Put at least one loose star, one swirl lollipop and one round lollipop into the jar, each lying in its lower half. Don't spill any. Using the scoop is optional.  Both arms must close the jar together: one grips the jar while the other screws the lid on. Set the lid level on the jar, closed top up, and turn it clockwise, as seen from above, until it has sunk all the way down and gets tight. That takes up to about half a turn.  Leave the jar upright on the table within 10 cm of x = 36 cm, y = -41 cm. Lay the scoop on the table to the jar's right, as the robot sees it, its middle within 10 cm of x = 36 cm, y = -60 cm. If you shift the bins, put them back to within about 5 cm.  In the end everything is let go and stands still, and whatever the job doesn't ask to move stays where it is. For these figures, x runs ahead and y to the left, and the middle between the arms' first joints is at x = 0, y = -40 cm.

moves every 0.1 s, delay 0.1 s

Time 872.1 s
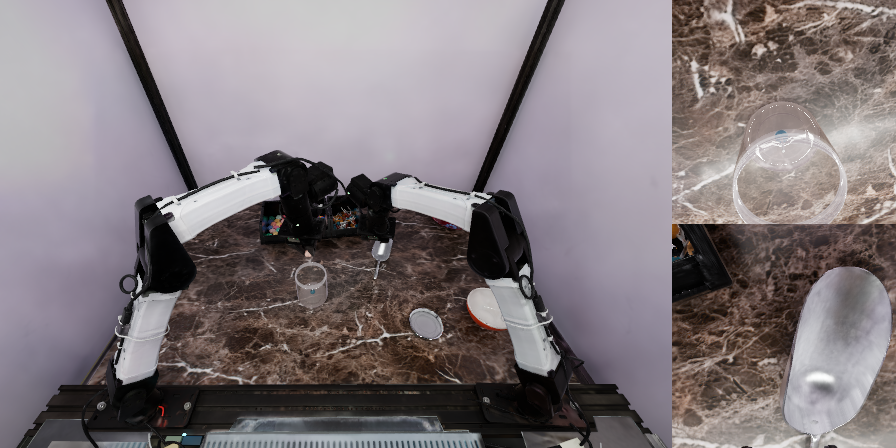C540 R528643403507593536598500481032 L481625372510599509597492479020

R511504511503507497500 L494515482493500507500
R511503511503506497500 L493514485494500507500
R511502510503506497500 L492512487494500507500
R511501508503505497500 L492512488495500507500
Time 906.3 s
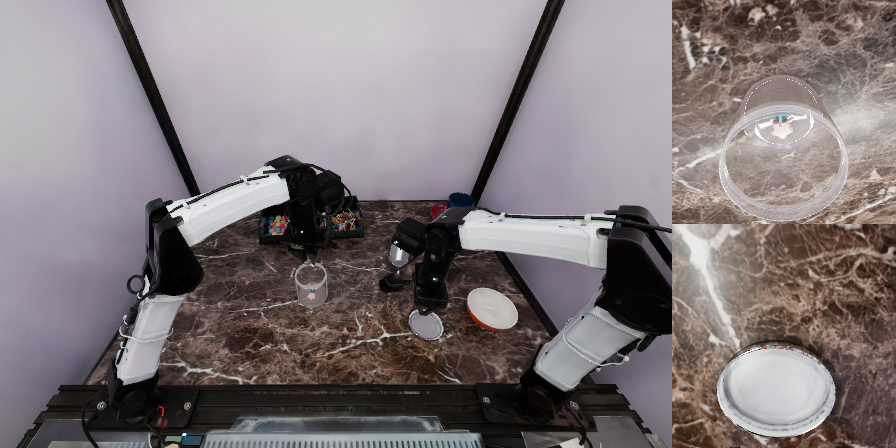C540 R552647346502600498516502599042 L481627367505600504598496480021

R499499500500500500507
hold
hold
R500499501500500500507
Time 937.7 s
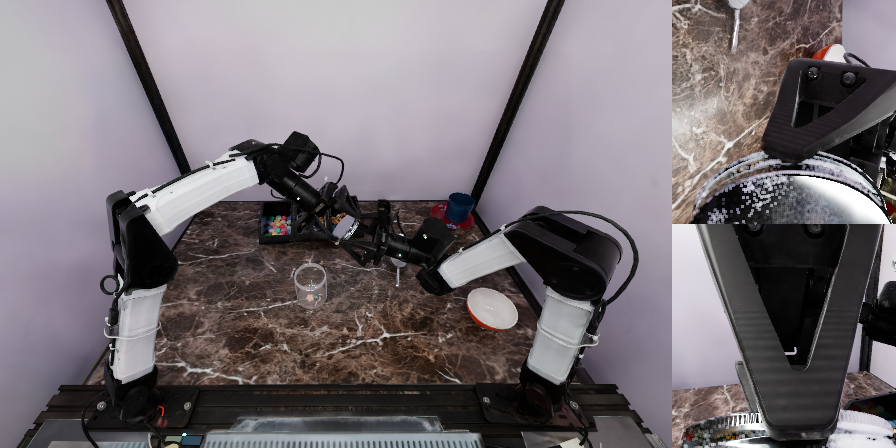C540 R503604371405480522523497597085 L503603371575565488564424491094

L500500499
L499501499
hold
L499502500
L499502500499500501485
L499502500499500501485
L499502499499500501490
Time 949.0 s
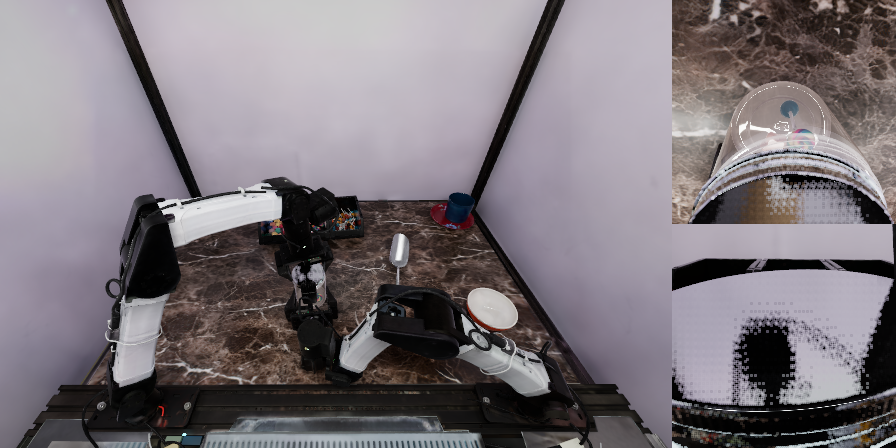C540 R480654365488501599599497512085 L480638365507600505595491531086

L505519504494476505490
L503520502494475506490
L502521501494474506490
L502521500494473506490
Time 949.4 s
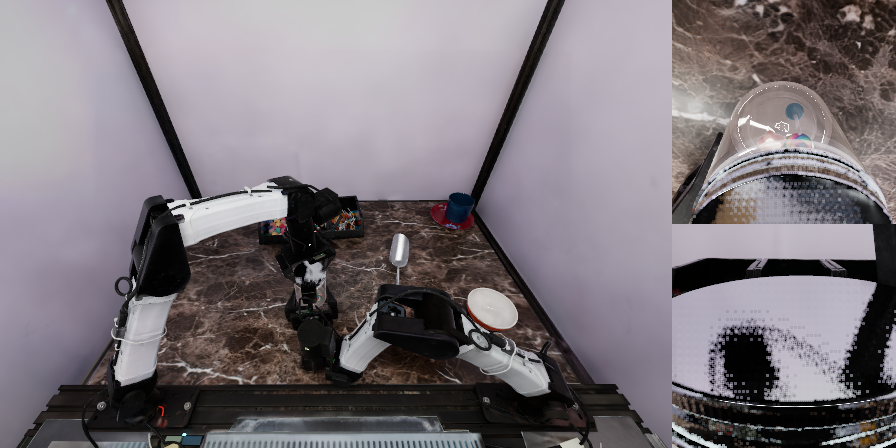C540 R480654365488502599599497512085 L480638366505600503586495551086

L501522500495474506490
L501521500496480505490
L501521500497487504490
L501521500497492504490
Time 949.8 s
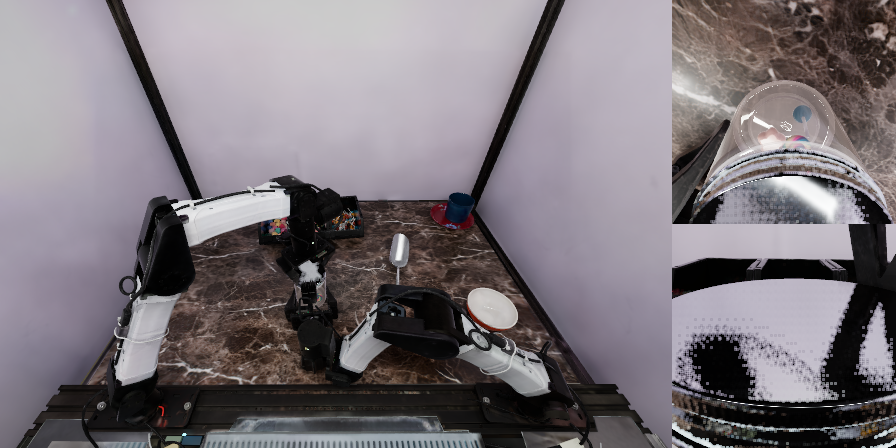C540 R480654365488502599599497512085 L481638366503600502574496567086

L501521500497495505490
L501521500497496505490
L501521500497497505490
L500500500500500500490
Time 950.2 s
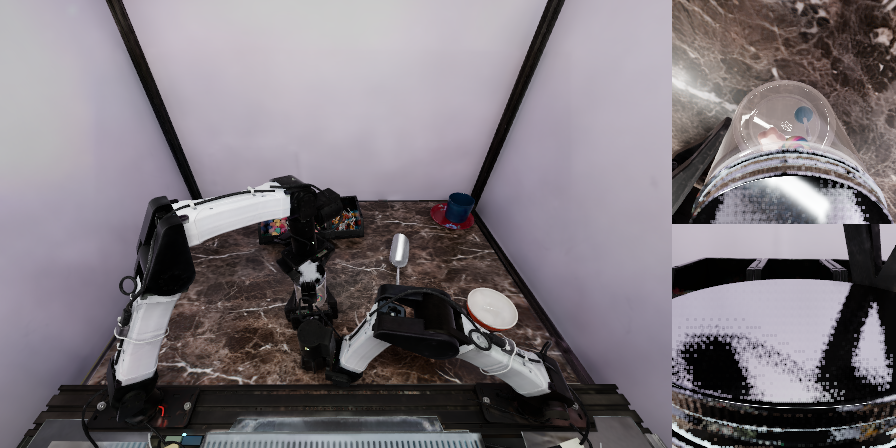C540 R480654365488502599599497512085 L481638366503600502572497569086

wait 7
L500503499498500503490
L500506499497500505490
L499508499497500505490
L499509499497500504490
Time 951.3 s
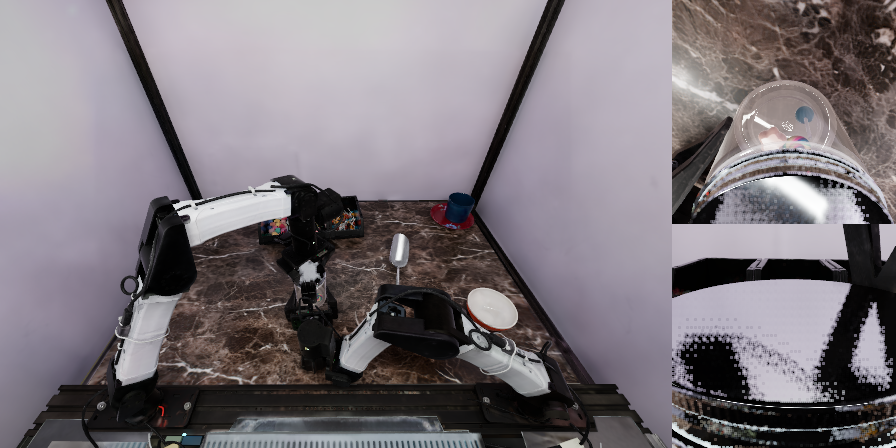C540 R480654365488502599599497512085 L481638366502600501572498570086

L499511499498513503490
L500512499498526503490
L500514499499538503490
L499516499499545503490
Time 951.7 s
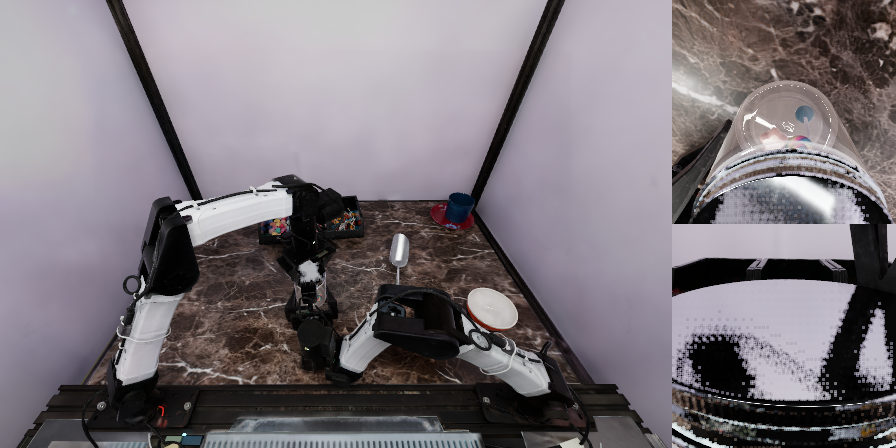C540 R480654365488502599599497512085 L481638366502600501578498562086

L499518499499549504490
L499518499499551504490
L499519498498552504490
L498519498498553504490
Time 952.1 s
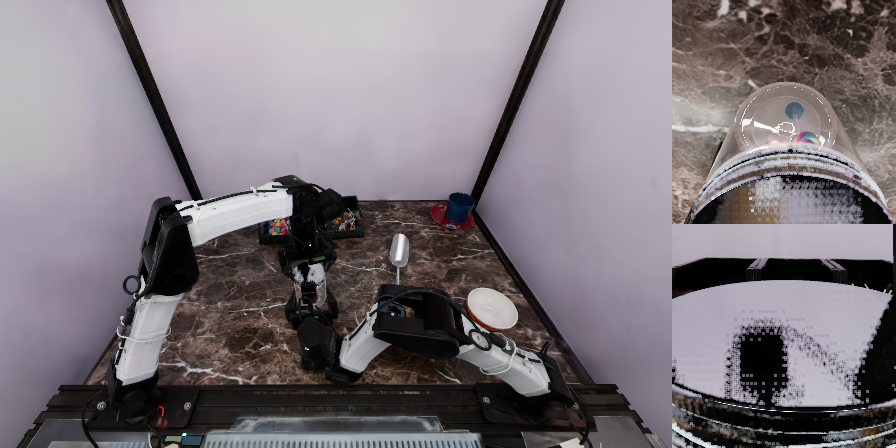C540 R480654365488502599599497512085 L480639366502600501596498527086

L498519498499554504490
L498520498499554504490
L498520498499555504490
L499520498499555504490
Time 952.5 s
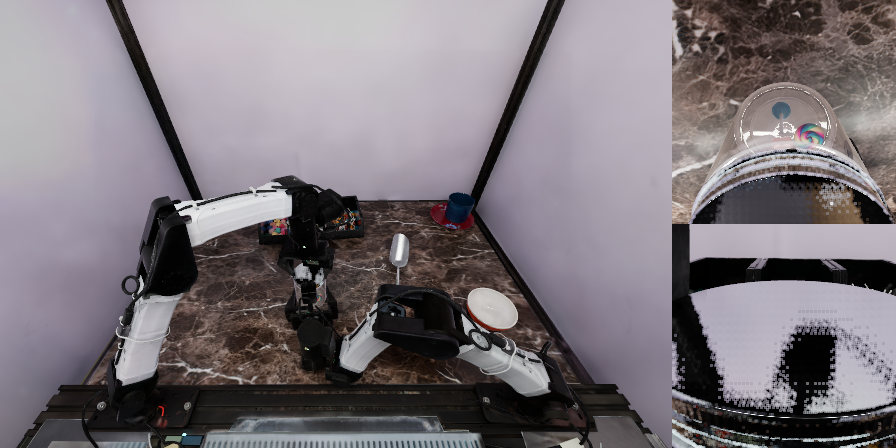C540 R480654365488502599599497512085 L480639366502600501599498484086

L499520498498548505490
L499518499498533504490
L499518499498521504490
L499519499498512504490
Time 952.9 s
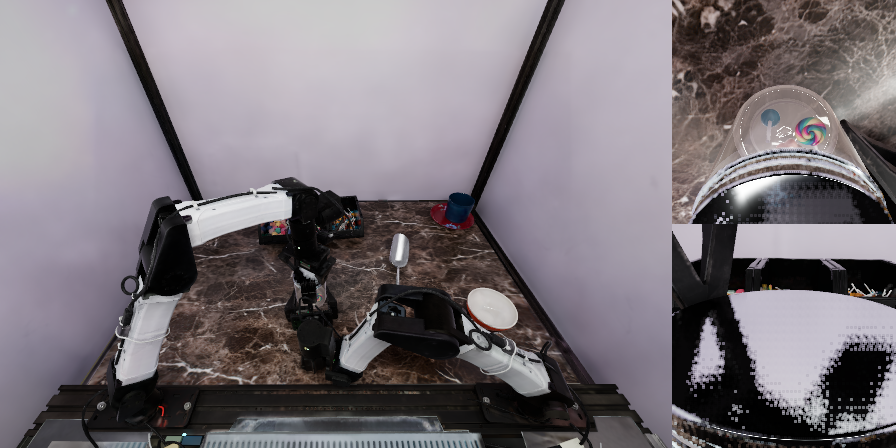C540 R480654365488502599599497512085 L480640366502600501585498448086

L499520498498508504490
L500500500500500500490
hold
hold
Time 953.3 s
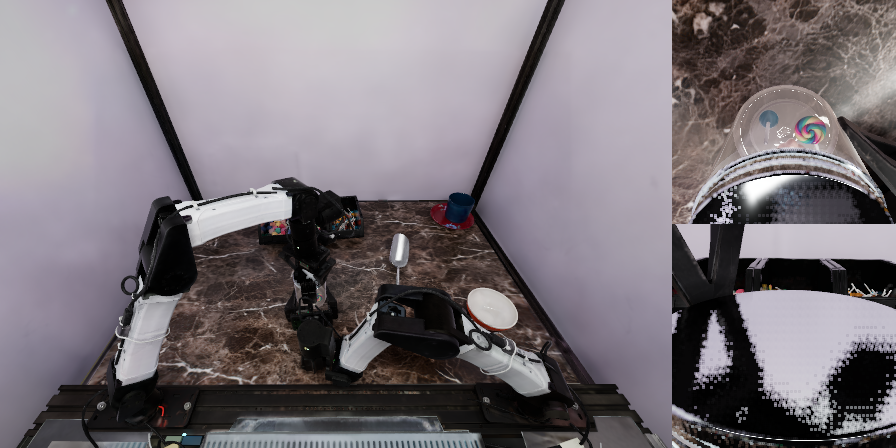C540 R480654365488502599599497512085 L480640366502600501583498444086

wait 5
L500501500500500500514
L500501500500500500509
L500501500500500500508
hold
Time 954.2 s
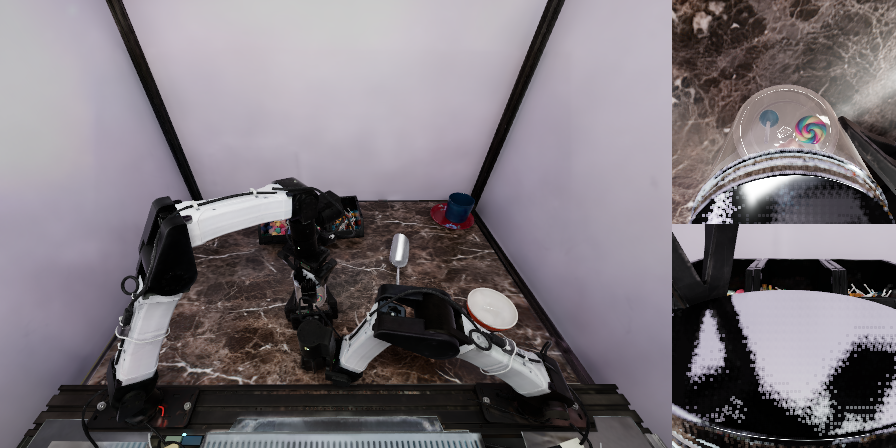C540 R480654365488502599599497512085 L480640366502600501583498444094

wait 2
L500496500499500502500
L500492499497500504500
L501492500497480503500
L501494500498460502500
L499499498498443502500
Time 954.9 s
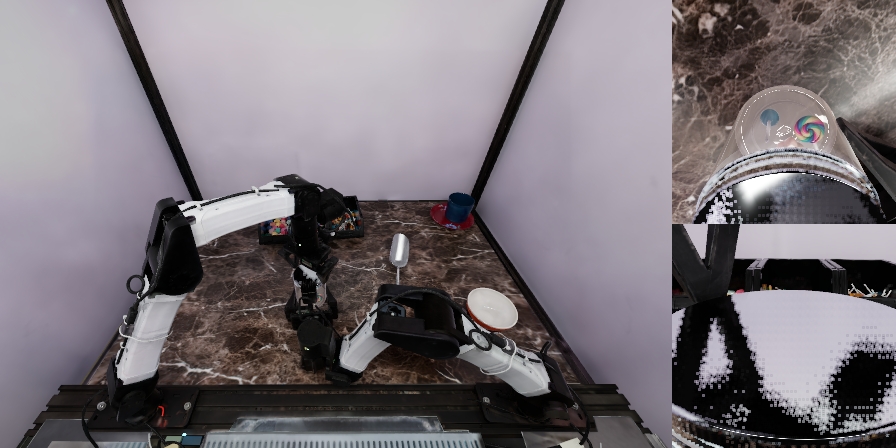C540 R480654365488502599599497512085 L481638366501600500586499450094

L499499498498434501500
L501499500499430501500
L502499500499428501500
L502499500500426500500
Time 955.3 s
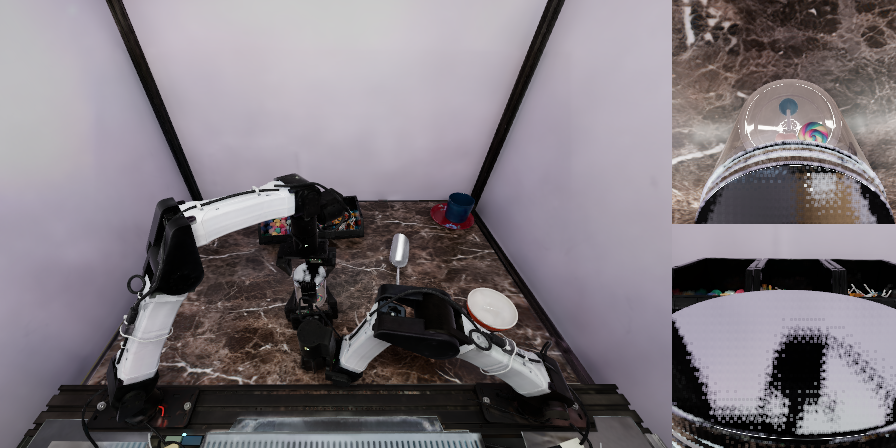C540 R480654365488502599599497512085 L480638366500600499600500505094

L502499501500426500500
L502502501500445500500
L502505501500465500500
L502506501500482500500
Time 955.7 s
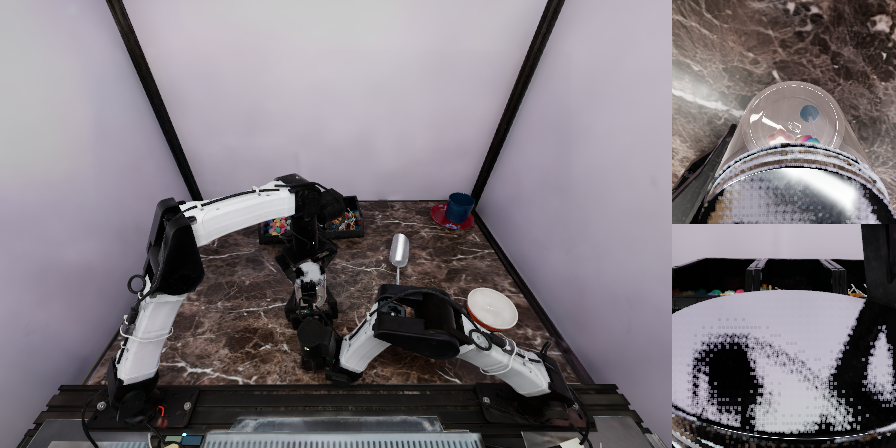C540 R480654365488502599599497512085 L480638366499600499579501562094

L502506500500491500500
L501504500500496500500
L501503500
L501502500
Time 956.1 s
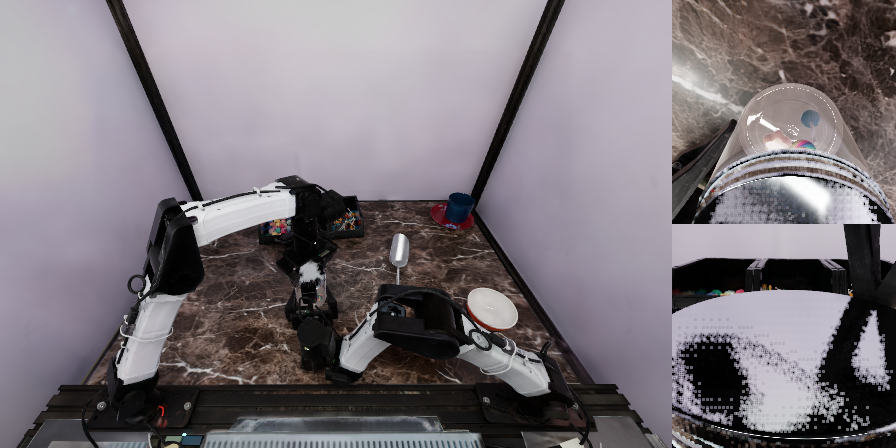C540 R480654365488502599599497512085 L480639366499600499571501570094

hold
L500501499499500501460
L500501499499500501460
L500501499499500501460
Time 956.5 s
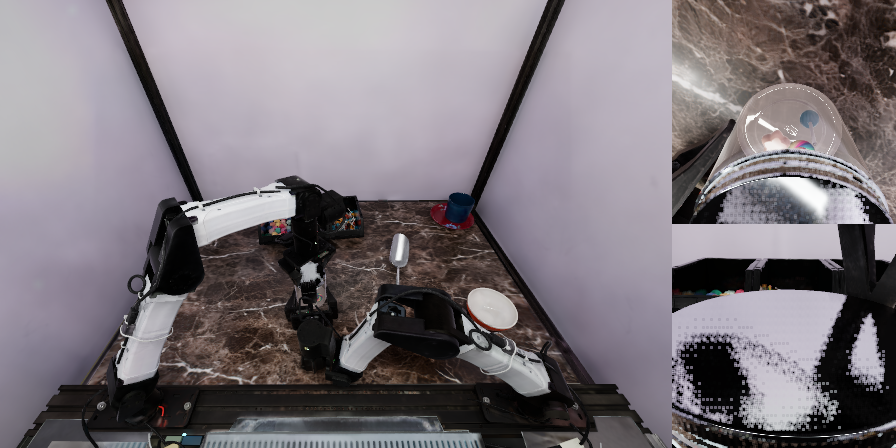C540 R480654365488502599599497512085 L481640366500600500571501571086

L500501499499500501460
L500501499499500501460
hold
hold
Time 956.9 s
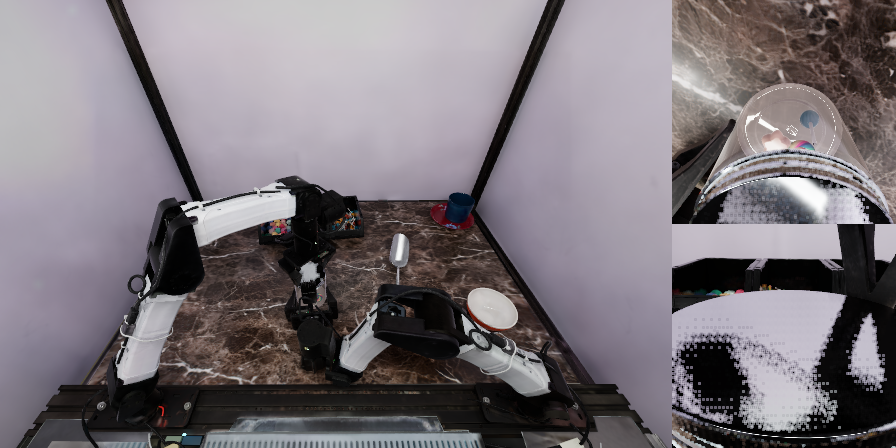C540 R480654365488502599599497512085 L481640366499600499571501571086

hold
hold
L500503499
L500507498500499500490
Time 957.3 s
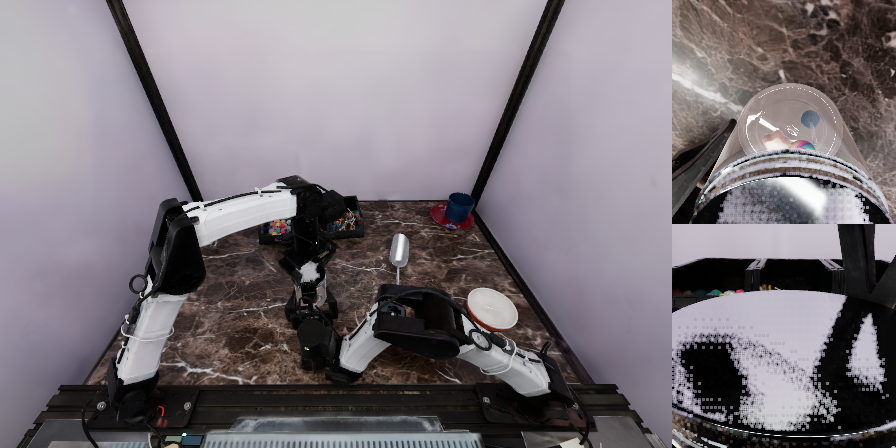C540 R480654365488502599599497512085 L481640366499600499571501571086

L500509498
L500510498
L499511498500512500490
L499512498499525501490
L499512498499537501490
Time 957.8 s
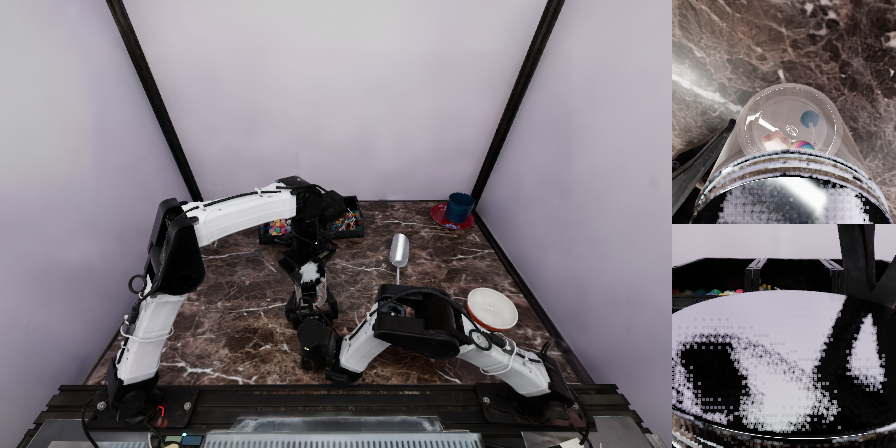C540 R480654365488502599599497512085 L481640366499600499572501569086

L499513498499545501490
L499514498499549501490
L499515498499551501490
L499515498499552501490
